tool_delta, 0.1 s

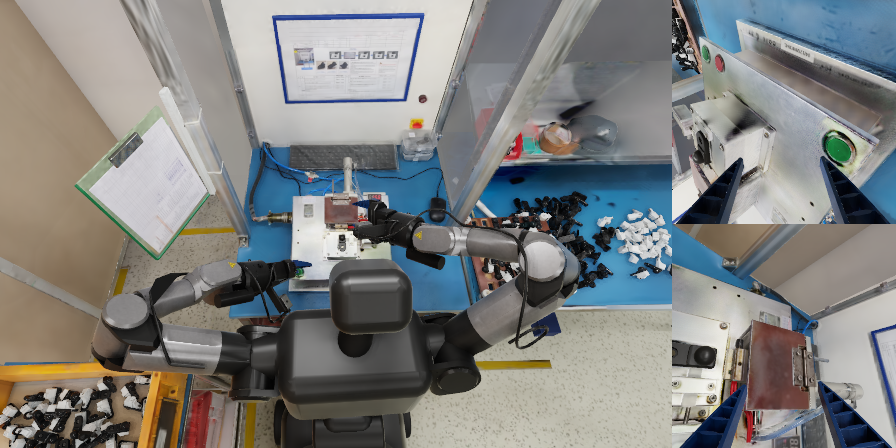R 62 942 573, -67 51 54, -4 -75 66, 62. L -105 1051 447, 68 63 37, -68 74 -2, 62. Camera 1213, 0 87 50, 100 0 0

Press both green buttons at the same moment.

R506491486503507489501 L500500500500500500501
